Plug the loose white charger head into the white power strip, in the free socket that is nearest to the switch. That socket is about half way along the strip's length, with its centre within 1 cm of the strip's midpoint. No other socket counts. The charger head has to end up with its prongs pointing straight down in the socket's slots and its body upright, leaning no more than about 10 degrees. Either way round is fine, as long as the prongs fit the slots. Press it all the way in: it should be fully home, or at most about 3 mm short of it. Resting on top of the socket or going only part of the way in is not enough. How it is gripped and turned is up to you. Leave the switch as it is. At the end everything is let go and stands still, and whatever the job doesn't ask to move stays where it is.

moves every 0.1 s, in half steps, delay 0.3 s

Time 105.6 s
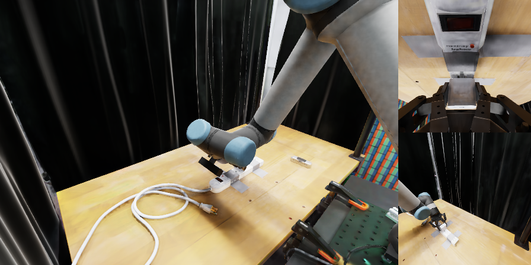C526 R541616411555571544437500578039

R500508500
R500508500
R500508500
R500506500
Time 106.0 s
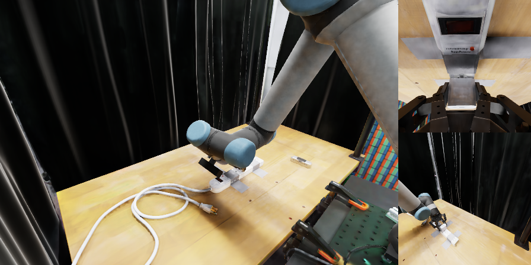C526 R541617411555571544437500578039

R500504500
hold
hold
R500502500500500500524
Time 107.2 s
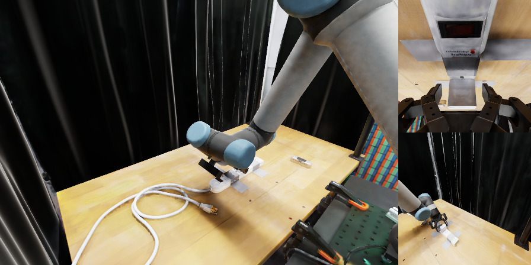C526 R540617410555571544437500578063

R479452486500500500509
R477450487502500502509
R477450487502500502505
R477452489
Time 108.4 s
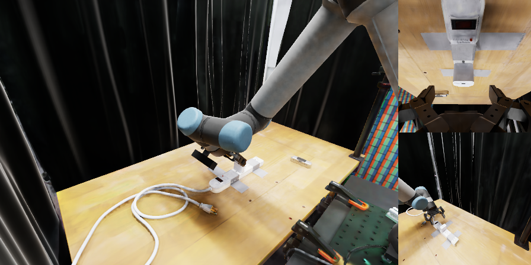C526 R534604405555571544437501578085

R491478498
R494486499
R496490501
R497494503
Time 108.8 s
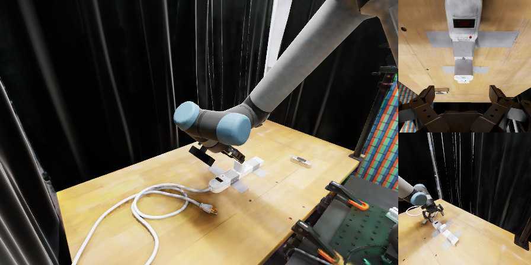C526 R532600403555571544437501578085

hold
hold
hold
hold
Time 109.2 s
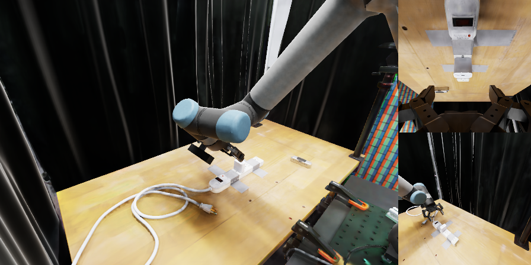C526 R532598403555571544437500578085

R502504500
R502504500
R502504500
R504504499
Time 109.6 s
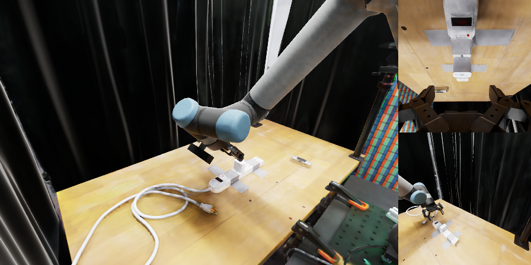C526 R531598404555571545437500578085

R504504499
hold
hold
hold
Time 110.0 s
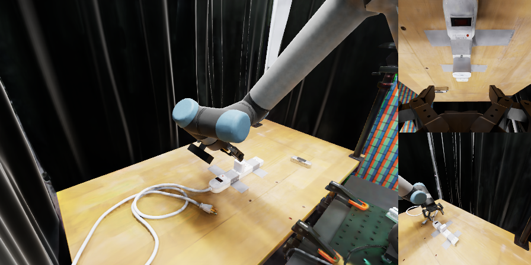C526 R531598404555571545437500578085

hold
hold
hold
hold
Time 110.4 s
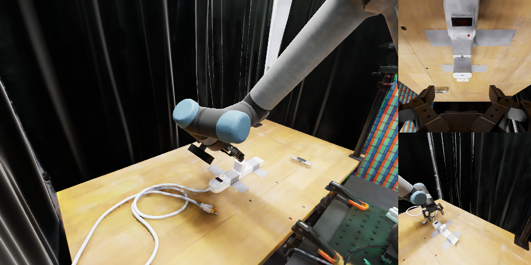C526 R532599404555571544437500578085

done
